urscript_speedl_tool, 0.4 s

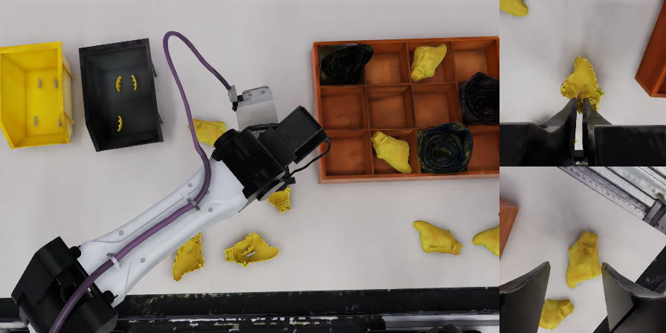R 462 803 52, 43 84 32, 51 7 -86, 59. L 30 786 138, 5 95 31, 98 -11 19, 7. Camera 863, 0 98 19, 100 0 0

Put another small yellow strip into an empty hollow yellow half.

speedl(in_tool([-0.028, 0.007, 0.025, -0.04, -0.11, -0.02]), a=5) # right
rq_move(79) # right
speedl(in_tool([-0.024, 0.007, 0.028, 0.08, -0.04, 0.01]), a=5) # left
rq_move(255) # left
